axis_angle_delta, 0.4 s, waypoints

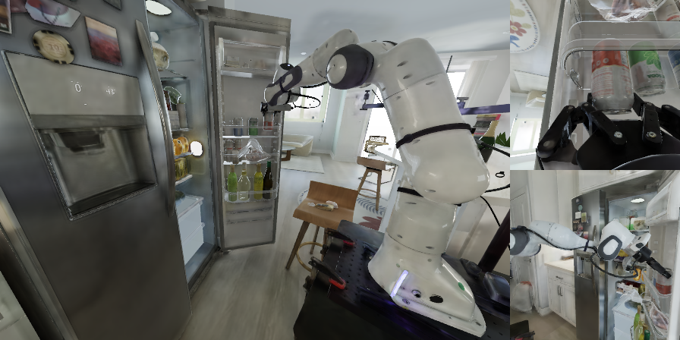R 736 -439 1221, 57 -52 -64, 67 74 0, 67. Camera 133 544 1203, 55 -77 -31, -81 -59 3

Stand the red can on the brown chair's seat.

position: -2.4 2.6 6.3; rotation: -0.89 -0.45 0.08 1.6; gripper: 2.6
